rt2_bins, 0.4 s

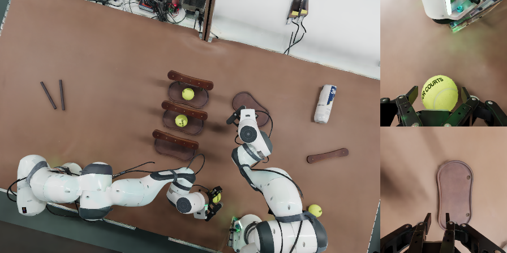R 556 -342 100, 28 -15 -95, 85 -43 31, 30. L 108 -294 27, 7 -50 -86, -88 38 -29, 85. Camera 367 -64 1436, 6 1 -100, 28 -96 1

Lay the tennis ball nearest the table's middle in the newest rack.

0 128 128 127 128 128 128 164 128 128 128 128 128 128 12
